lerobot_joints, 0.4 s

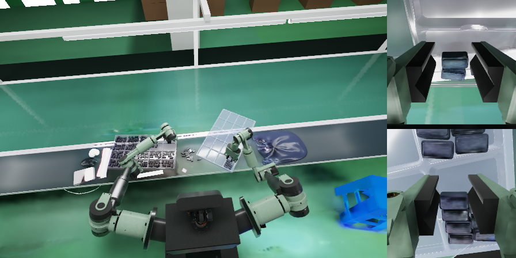R joints 135 -85 -91 -99 17 135 71, 427 -267 41, 11 -2 -99, -71 -71 -6, 25. L joints 23 88 -37 -62 -43 88 126, 638 147 38, 29 -3 -96, 11 99 0, 31. Camera -186 23 1361, 56 -3 -83, -10 -100 -3
{"right_j1.pos": 134.8, "right_j2.pos": -85.5, "right_j3.pos": -91.2, "right_j4.pos": -99.2, "right_j5.pos": 17.0, "right_j6.pos": 134.7, "right_j7.pos": 70.9, "right_grip.pos": 33, "left_j1.pos": 22.7, "left_j2.pos": 87.5, "left_j3.pos": -36.8, "left_j4.pos": -62.0, "left_j5.pos": -43.2, "left_j6.pos": 88.1, "left_j7.pos": 125.8, "left_grip.pos": 41}

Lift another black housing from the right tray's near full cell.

{"right_j1.pos": 137.0, "right_j2.pos": -85.4, "right_j3.pos": -90.2, "right_j4.pos": -100.4, "right_j5.pos": 17.5, "right_j6.pos": 138.0, "right_j7.pos": 70.9, "right_grip.pos": 27, "left_j1.pos": 21.4, "left_j2.pos": 86.7, "left_j3.pos": -37.8, "left_j4.pos": -65.3, "left_j5.pos": -44.2, "left_j6.pos": 91.7, "left_j7.pos": 124.7, "left_grip.pos": 52}
